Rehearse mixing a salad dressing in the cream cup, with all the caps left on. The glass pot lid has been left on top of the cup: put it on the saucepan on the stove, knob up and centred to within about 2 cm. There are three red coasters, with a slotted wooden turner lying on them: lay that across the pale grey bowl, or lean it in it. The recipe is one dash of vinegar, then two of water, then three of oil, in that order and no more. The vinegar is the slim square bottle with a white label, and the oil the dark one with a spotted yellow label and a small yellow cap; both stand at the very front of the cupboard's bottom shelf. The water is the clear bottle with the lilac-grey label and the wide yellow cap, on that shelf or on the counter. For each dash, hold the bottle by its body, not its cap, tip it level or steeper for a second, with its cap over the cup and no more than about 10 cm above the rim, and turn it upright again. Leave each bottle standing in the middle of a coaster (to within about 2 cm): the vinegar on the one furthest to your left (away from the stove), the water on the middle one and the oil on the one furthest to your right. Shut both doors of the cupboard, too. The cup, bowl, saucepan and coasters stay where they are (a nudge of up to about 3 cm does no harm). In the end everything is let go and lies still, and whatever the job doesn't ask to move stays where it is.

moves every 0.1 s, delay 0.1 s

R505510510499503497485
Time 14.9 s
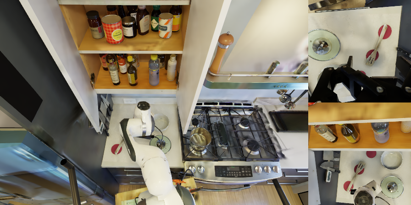C553 R469764386482598504402482511089e509679269

R510520521497507494485
R511520522497507494489
R513526528498509492485
R515529532498510490487
R517532535499511488486
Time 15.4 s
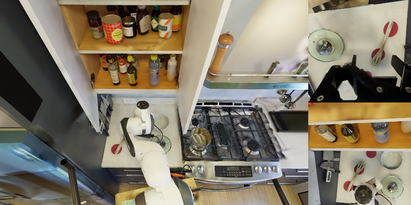C553 R472772391488599502402488518067e507678276

R512524529499509491493
R513525528501509490494
R515528528502509488494
R518532529503510486500
R513525523502508490500
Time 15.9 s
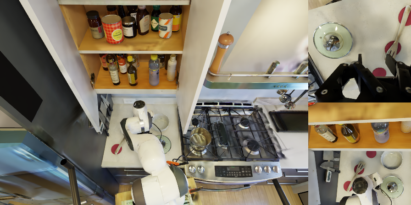C553 R477783400503600504404501529054e504678287

R515528521504509490500
R519530520505510488500
R523533519507510487500
R526536510509511487500
R530538502511511488500
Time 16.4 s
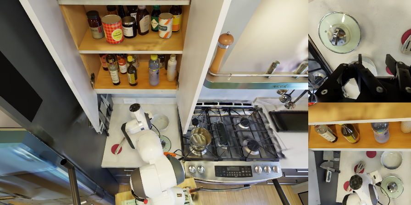C553 R484795407518598509409513540054e502678296

R525529496509509491500
R527522485511509494500
R529516477514509496500
R531512473515509497500
R531506466515508498500
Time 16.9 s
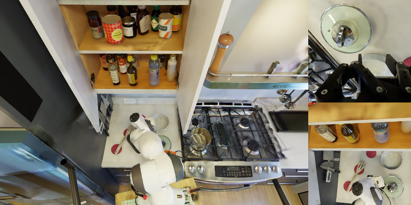C553 R493806405527594519416514552054e502678297

R528500465514507499500
R524496467513507499500
R521495470512506499500
R516494476509504499500
R514494480508503499500
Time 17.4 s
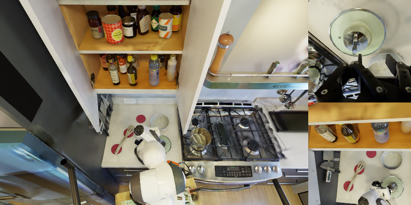C553 R501809395528592528420506559054e502678288

R512494484507503499500
R512495486507503499500
R511496487506503499500
R511496488506502499500
R510496488506502499500
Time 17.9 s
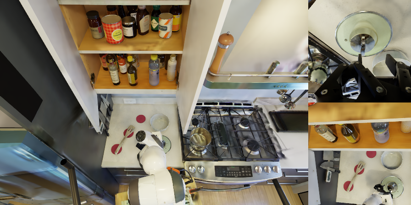C553 R504809392529590532422503562054e501678283

R510495489506502499500
R508495491505501499500
R506494494504501499500
R504494496503501499500
R504494497503501499500
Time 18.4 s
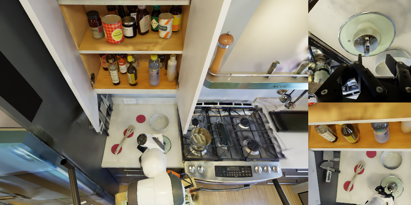C553 R506809390529589534422501563054e500678280

R503495497503500499500
R503495497
R503496497
R503496497
R502498498
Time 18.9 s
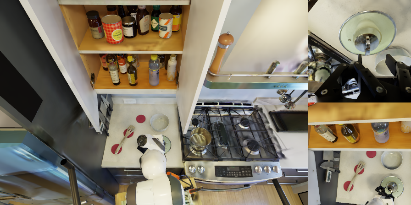C553 R506808389529589536422500563054e500678278

hold
hold
hold
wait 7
R504513506
R509525511
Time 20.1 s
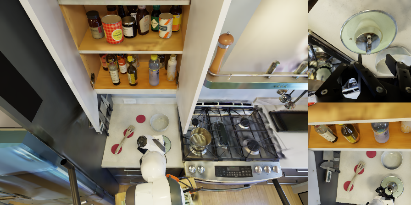C553 R507808389530588537422500563054e499678280

R512535514
R512541518
R509538520498501502500
R505534522498501503500
R502526521499501503500
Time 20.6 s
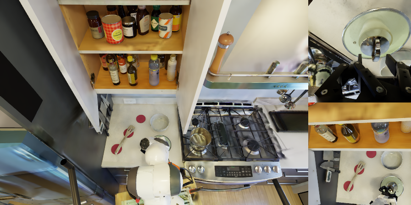C553 R513819391531588537422501563054e501678294

R501520518
R501512514500501501460
R501506511500501500460
R501502509500501499460
R502499508500501498460
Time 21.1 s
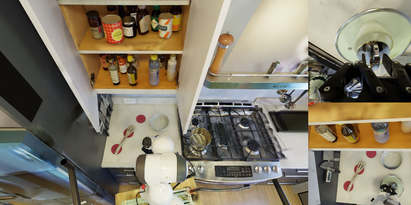C553 R512825394528589536422499563031e506679304

R503499507500501498469
R503499506500501498478
R502500505500501498486
R502500504500501498486
R502500502500501499486
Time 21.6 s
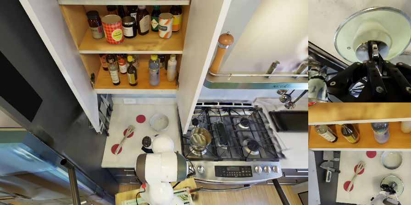C553 R512824395529588536422500563014e506680305

hold
hold
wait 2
R500491499
R500482499
R500468499
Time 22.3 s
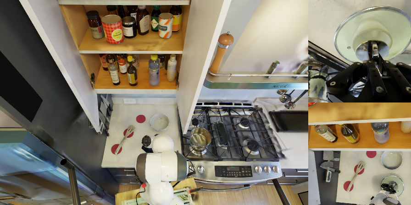C553 R513824396529589535424500565014e506679304

R500456498501497499490
R501459496502497498490
R502468493503496497490
R503479491503497497490
R505487491502497498490
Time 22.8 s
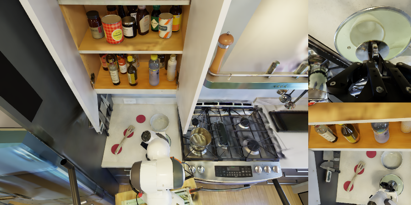C553 R511816397529589534424500565014e502678296

R505490494502498498490
R504491496502497498490
R502491497502498499490
R500493498
R499495499
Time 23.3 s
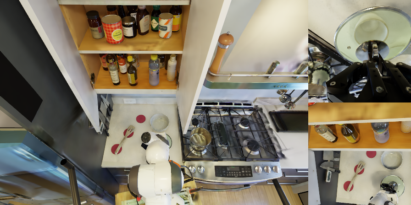C553 R513813396531588535423501564014e500678292

R498498500
hold
R499502501
R499502501
R500502502
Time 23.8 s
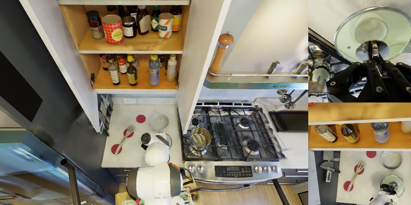C553 R513813395530588536423500563014e500678291

R500502501
R500502501
R499502501
R499502501
R499502501
R513496500501496501490
R526489499503492501490
R526489498503493501490
R534485494504492500490
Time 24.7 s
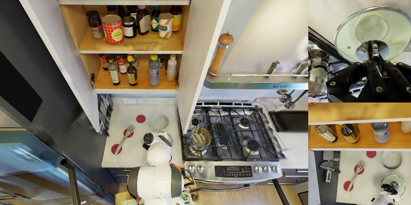C553 R517811396526589539420497560014e501678290

R537482491505491499490
R541478490506489499490
R545477488506490498490
R546478487506491498490
R544479487506491498490
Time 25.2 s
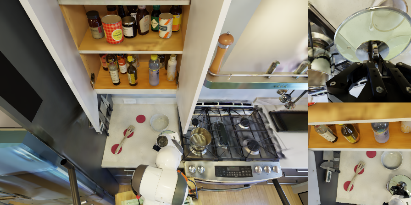C553 R533806395520586546414493550014e505677287

R528484489505493498490
R526486490504494498490
R527486491504494498490
R534485491505494498490
R525487493504496499490
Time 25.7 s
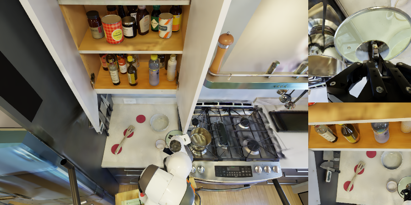C553 R547801393517583553410491543014e513678283

R528487495503496499490e528505476
R530486499502496499490
R538484500503495498490
R531487501501497498490
R532488503499497498490
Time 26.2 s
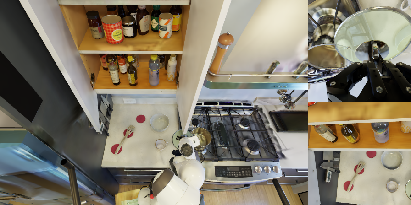C553 R560798391515580558408490538014e523680276

R534487506498497498490
R541485509498496498490
R531487508498497499490e532515474
R532486511497497499490e535517476
R533486514495496499490
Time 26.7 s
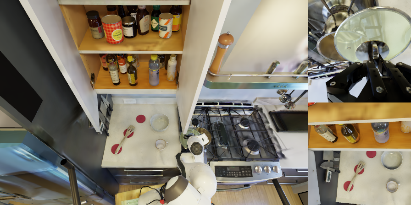C553 R572795393515581556407492536014e534683271

R540484518494495499490
R532485515496496499490
R530485516495496499490
R527487515495496499490
R527487516494496499490
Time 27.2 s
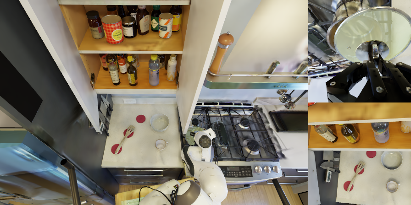C553 R583793398514584552405496532014e543687269

R525487516495497499490
R520488513496498500490
R518489512497498500490
R516490510497498500490e509504505
R515490510497498499490e508503505
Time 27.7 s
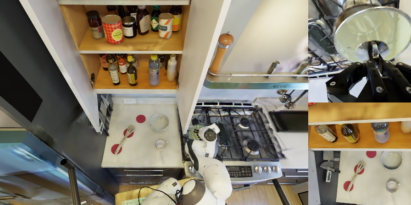C553 R589791402513587548405498530014e548689271

R514489510497499499490
R514490510497499499490
R514490509497499499490
R514490508497499499490
R512490507
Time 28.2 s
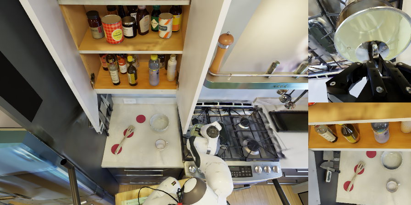C553 R592790404512588546404499528014e549690273

R509491506
R507491505
R506492504
R506491504
R506491504
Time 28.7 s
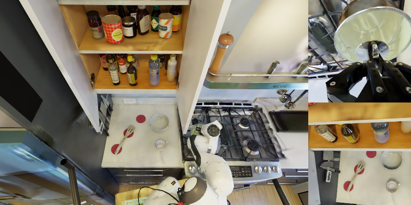C553 R593790404513589545404499528014e550690274

R505492504
R503494503
R501497502
hold
hold
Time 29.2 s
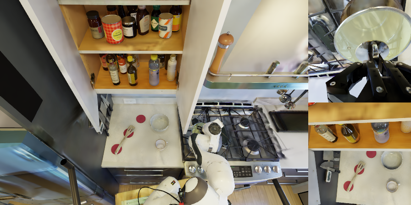C553 R595788405513589545404500528014e551691274

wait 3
R498509498
R497517496
R496526494
R496529494
R496527495
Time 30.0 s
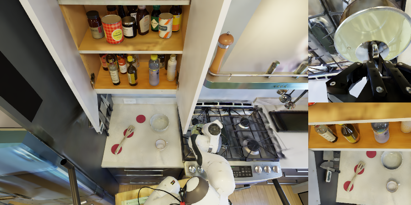C553 R594793404511589543404499527014e552691275

R498519497502501498490
R500515498502502498490
R502512499502503497490
R503511499501503497490
R503511499501503497490
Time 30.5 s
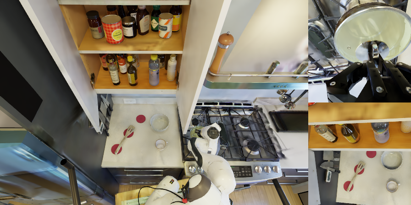C553 R592799404510589545403498525014e554692277

R503508498501503497490
R503508498501504497490
R503508498501504498490
R503506498501504498490
R503503498501504498490
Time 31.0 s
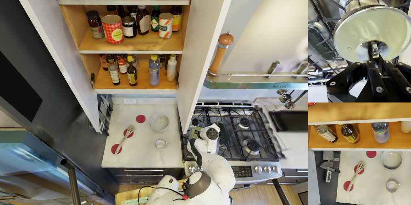C553 R592802404510589545403498525014e555692279

R504503496501504498490
R504502496501504498490
R504502496501504498490
R504502496500504498490
R503502495500503498490
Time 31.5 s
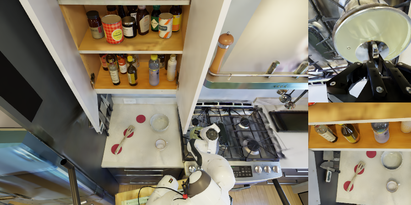C553 R592803404511588546404498526014e554692280

R502502496
R501501497
hold
hold
hold
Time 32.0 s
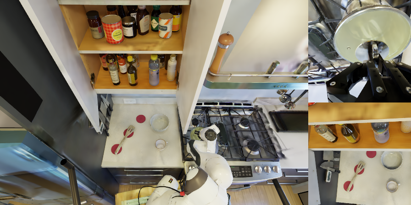C553 R593803404513588545404500528014e552690282

hold
hold
R500501499500499500534
R500501499500499500534
R500501499500499500534
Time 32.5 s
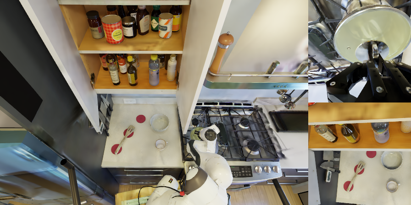C553 R593803403513588545404500528023e552690282

R499500500500499500524
R498499501500499500515
R498499501500499500506
R498499501
R498499501
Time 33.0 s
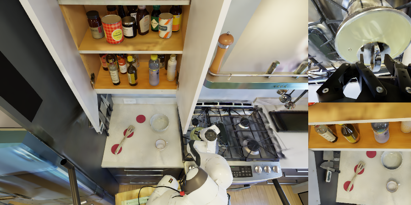C553 R593803403514588545404500528048e552690282

R498499501
R498499501
hold
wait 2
R501488499
R501476499
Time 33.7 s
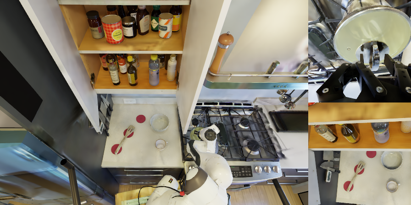C553 R593802404514588545404501527048e551690280

R497469497
R493467495501500502500
R479476488504499503500
R466485482506498504500
R469495483505498504500
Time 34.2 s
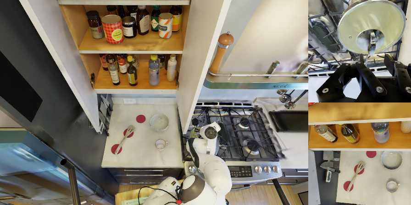C553 R590791402515587547404502527048e547689273

R463499483506498504500
R459500485507498503500
R453501484507498503500
R449504484506500504500
R447505485506501504500
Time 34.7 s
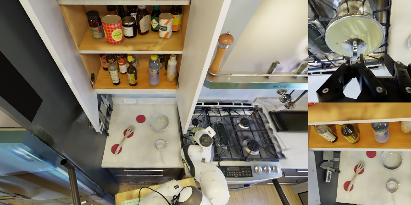C553 R577791395512584553403499523048e542688264

R447506486505501504500
R461506490504501503500
R461508492503502503500
R460509494502503503500
R454511494501503503500
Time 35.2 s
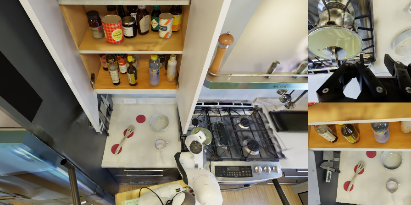C553 R561792392509581557402497521048e535687260

R465512495500503503500
R465515498498503502500
R464517501497504502500
R458518503496504502500
R468517502496504502500
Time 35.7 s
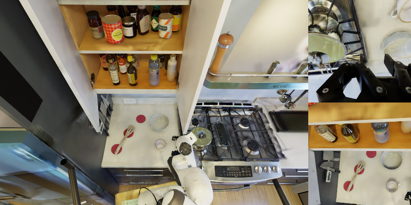C553 R546794392509582557402497521048e528683263

R468519505495505502500
R467519507495505502500
R461520510494505502500
R471518508495505502500
R472518510494505501500
